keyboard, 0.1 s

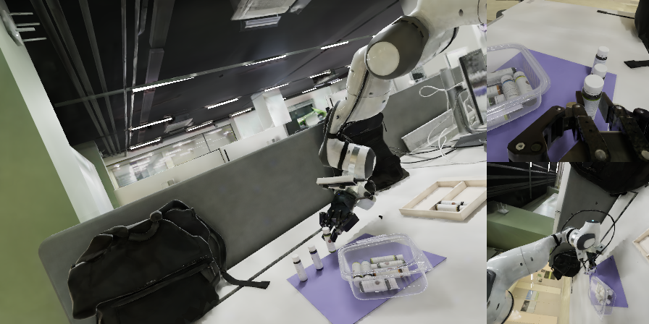R 148 356 739, -74 41 -54, -61 -4 79, 23. Camera 431, -2 5 100, 93 37 0

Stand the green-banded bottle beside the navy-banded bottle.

> x23
